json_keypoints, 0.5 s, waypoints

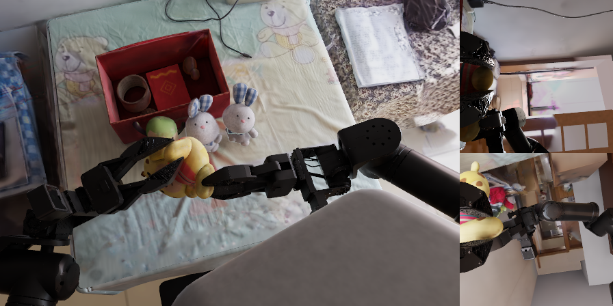R 307 41 220, 6 99 15, 20 -16 97, 31. L 374 86 262, 25 -96 15, -96 -27 -9, 33. Camera 150 38 868, 31 -8 -95, -25 -97 0
{"right": {"points": [299.0, -77.1, 202.0, 301.6, 45.3, 195.1, 311.6, 37.4, 244.2]}, "left": {"points": [343.8, 200.5, 244.8, 348.6, 78.6, 260.0, 399.8, 92.9, 264.6]}}

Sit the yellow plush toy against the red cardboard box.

{"right": {"points": [298.0, -76.7, 202.5, 296.8, 48.1, 179.9, 312.6, 35.6, 259.5]}, "left": {"points": [344.3, 202.4, 242.7, 365.1, 85.0, 259.4, 384.3, 90.4, 261.2]}}
